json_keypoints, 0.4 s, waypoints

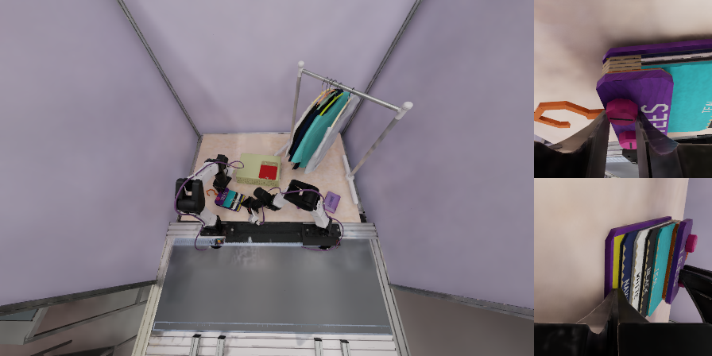R 153 170 17, -19 88 -44, 9 47 88, 0. L 230 307 58, -3 10 -99, -40 -91 -8, 23. Camera -164 -15 962, 47 3 -88, 1 -100 -3
{"right": {"points": [176.1, 64.8, 70.3, 152.6, 165.2, 8.2, 154.4, 174.5, 25.8]}, "left": {"points": [234.3, 295.2, 177.3, 221.8, 287.2, 56.3, 239.1, 326.6, 59.6]}}

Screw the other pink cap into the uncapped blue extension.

{"right": {"points": [174.6, 64.2, 70.2, 151.3, 163.1, 5.5, 153.5, 172.9, 22.8]}, "left": {"points": [239.3, 292.8, 180.8, 234.4, 287.5, 60.3, 245.1, 312.3, 61.8]}}
